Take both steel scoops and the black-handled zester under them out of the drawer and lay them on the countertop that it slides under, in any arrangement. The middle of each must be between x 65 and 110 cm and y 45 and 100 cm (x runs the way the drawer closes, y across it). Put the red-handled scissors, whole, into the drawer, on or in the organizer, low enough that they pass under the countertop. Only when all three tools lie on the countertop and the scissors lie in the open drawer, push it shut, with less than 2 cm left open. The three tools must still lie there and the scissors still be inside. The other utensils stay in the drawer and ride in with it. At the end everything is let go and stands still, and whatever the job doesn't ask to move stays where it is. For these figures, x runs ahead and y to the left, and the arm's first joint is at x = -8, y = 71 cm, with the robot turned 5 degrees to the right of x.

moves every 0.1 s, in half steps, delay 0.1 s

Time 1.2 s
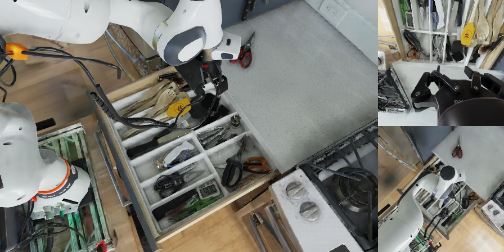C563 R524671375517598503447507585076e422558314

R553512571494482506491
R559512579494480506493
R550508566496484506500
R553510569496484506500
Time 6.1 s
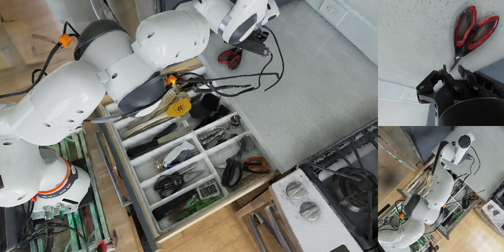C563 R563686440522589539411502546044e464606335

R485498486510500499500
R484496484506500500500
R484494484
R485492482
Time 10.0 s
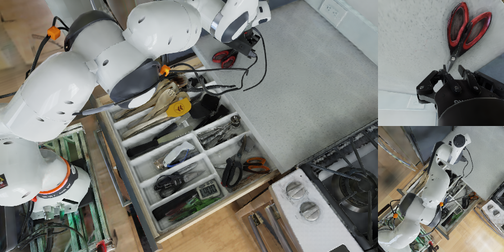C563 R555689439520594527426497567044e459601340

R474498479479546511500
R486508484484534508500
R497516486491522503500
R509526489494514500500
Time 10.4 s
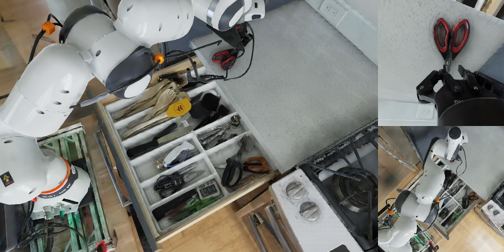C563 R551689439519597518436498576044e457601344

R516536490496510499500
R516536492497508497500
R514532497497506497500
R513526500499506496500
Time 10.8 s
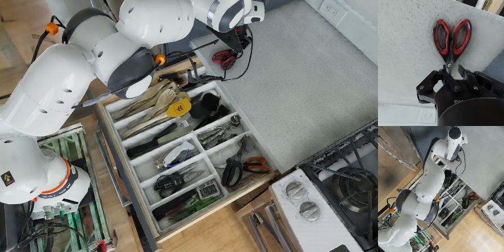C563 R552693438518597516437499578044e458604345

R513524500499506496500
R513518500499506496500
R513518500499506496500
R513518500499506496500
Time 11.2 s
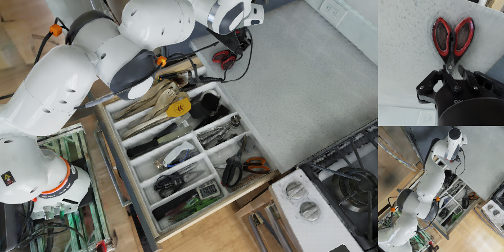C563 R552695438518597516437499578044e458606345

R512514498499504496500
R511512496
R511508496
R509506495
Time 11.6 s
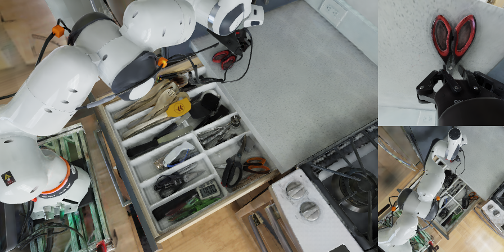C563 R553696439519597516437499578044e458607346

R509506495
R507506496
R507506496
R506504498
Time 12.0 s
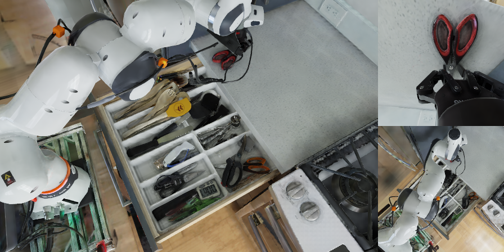C563 R554697438520597515438501578044e458607346

R504502501
hold
hold
hold
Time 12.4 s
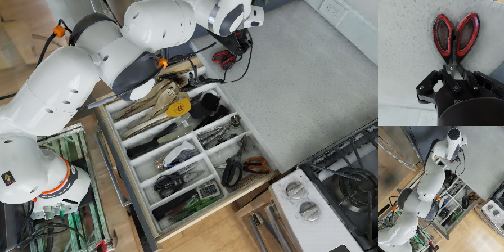C563 R554697438520597515439501579044e458608346

hold
hold
hold
R499500498501500502460
R498500501501500502460
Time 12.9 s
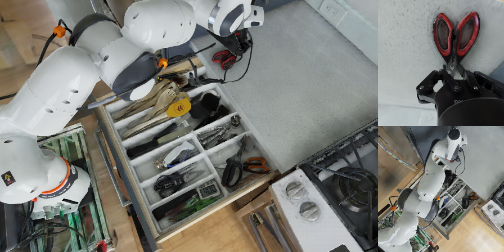C563 R554697438521597515439501579037e458608346

R498500501501500502460
R496500501501500502468
R496502501501500502476
R496502501501500502476
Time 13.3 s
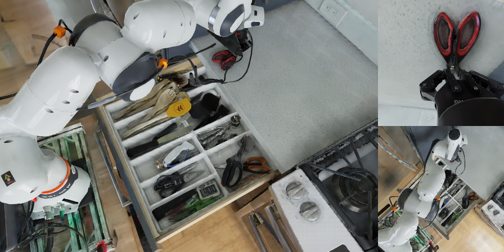C563 R554697438521597515439501579024e459608346

R496502501501500502476
R496502501
R496502501
hold
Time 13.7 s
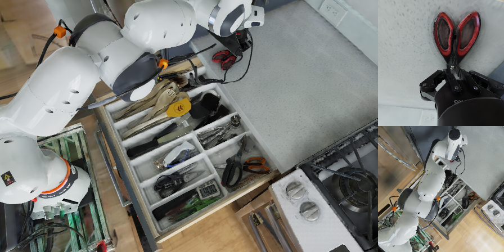C563 R554697438520597516439500579024e459607345

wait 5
R492476490
R487450481
R479432463
R471418444500498500490
R460428419498494501490
R449444399497490499490
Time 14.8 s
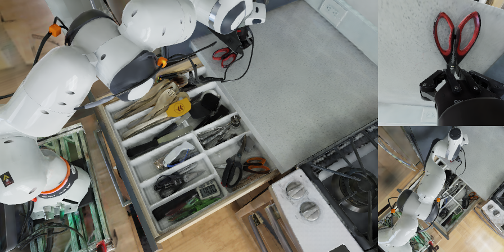C563 R553689434520597516439499579024e457600341

R450462409497488499490
R446476402499488498490
R443482399500486500490
R440484392499486498490
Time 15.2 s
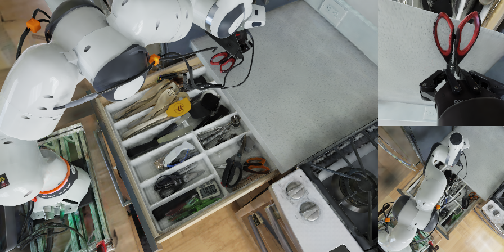C563 R549688425519597517435499576024e455590335

R450482407499488498490
R449480405499488498490
R446480402501486497490
R445480394501486497490
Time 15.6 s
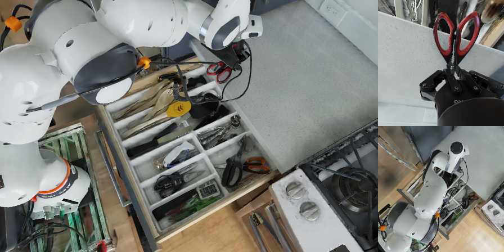C563 R544689412517597518431499572024e452581327

R451480407501488496490
R450480403501488496490
R448480402501488496490
R445480394501488496490
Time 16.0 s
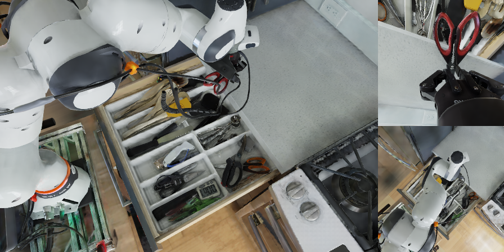C563 R540689402515597519428498569024e448575321

R456478407501490496490
R455478403500490494490
R454480402500488494490
R450482395500488494490
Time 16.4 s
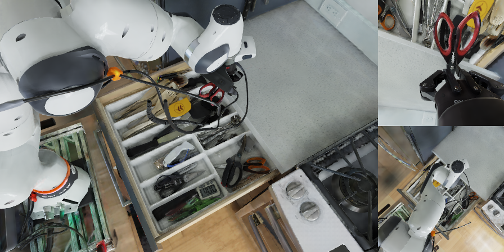C563 R535689391514597520424498565024e444570316

R457480409500490494490
R457480405500490494490
R457480403499488492490
R453482393499488492490
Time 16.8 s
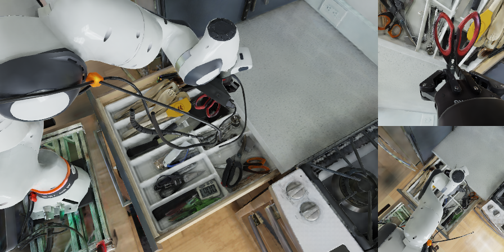C563 R529689378512597521420496560024e437565311

R460482408499490492490
R459486404499490492490
R458490402497490491490
R456494395497490491490
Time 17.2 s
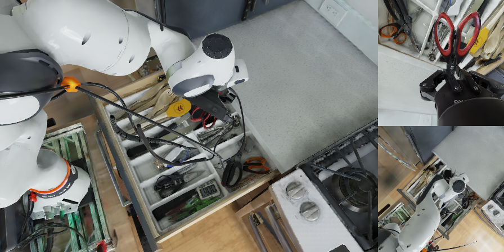C563 R525690368511597523418496556024e433562309

R463492409497492491490
R462494407497492491490
R463498403497490491490
R460504395497488491490
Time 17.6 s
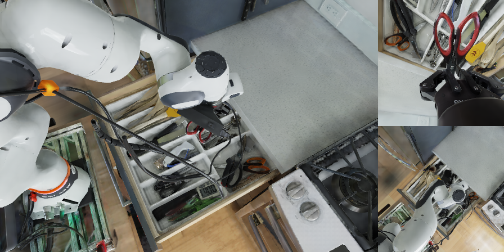C563 R520692357509597524415495552024e428559307

R467502410497492491490
R467506408497492491490
R466510406497490491490
R463514398497490491490
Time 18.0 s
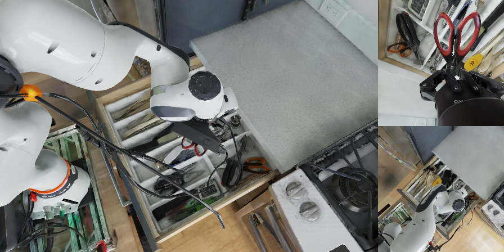C563 R514696346508596525412495547024e425558306

R472508410494492489490
R470510407494492489490
R469512403494492489490
R465516396495490491490
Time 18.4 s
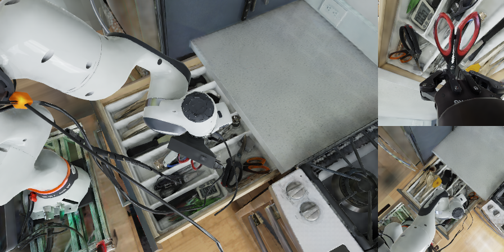C563 R511700337507596526410495543024e424558305

R471510408495492491490
R472516410495492491490
R472524412495490491490
R475524420495492491490
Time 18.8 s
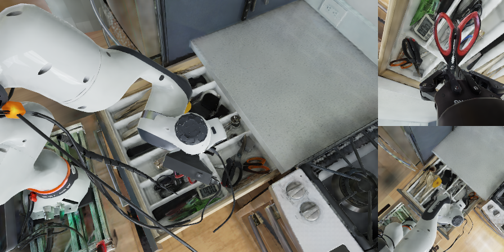C563 R506705325506596526407496538024e425558303

R479544427495494491490
R485556436496496493490
R488560447496498493490
R493560456496500495490
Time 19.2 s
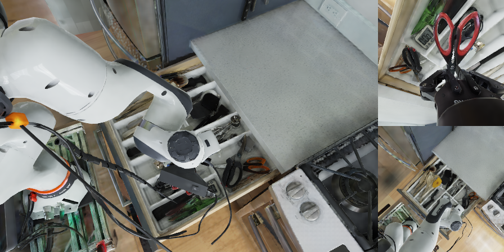C563 R503712319507596527406497535024e429560301

R499552465494500496490
R502544470494500496490
R508534474496500493490
R511526477496502493490
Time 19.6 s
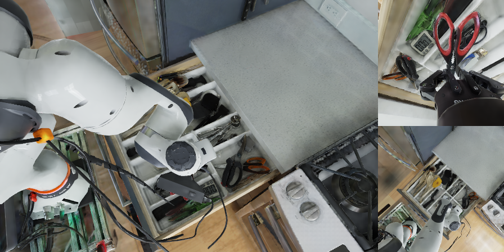C563 R501719318506596526406497535024e435562298

R514518478497502492490
R512514479498502494490
R512512479496500495490
R511514477496500493490
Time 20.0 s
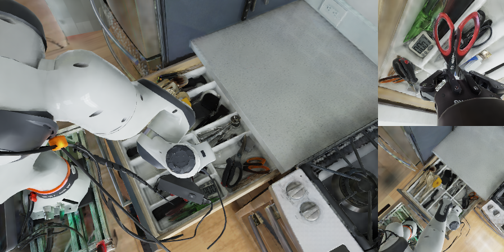C563 R502723318506596526406497535024e439565297

R511514477496500493490
R509510478496502493490
R509504478496502495490
R506502479496502495490
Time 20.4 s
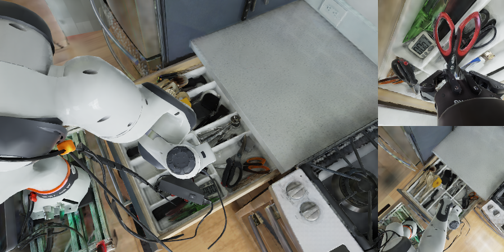C563 R502724318507596526406497535024e441566296

R506502479
R506502479
R505500477
R504500480
R501500485
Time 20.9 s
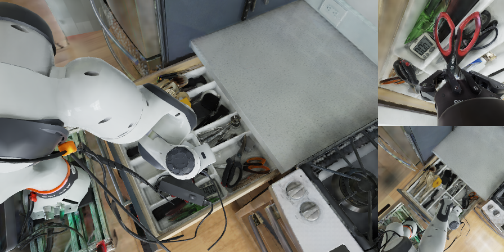C563 R503724316509596525407499536024e441566296

R499498492
hold
hold
hold
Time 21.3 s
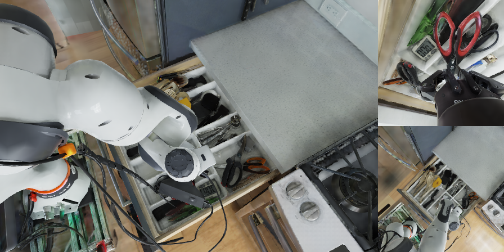C563 R503724315509596525407500536024e441566295

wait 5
R498498501500500500514
R498498501500500500512
R498498501500500500512
R500498500500500500506
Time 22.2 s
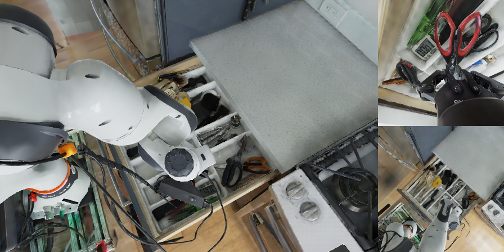C563 R503724315509596525407500536036e441566295

R499498498
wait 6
R500472500
R500444500
R503428509
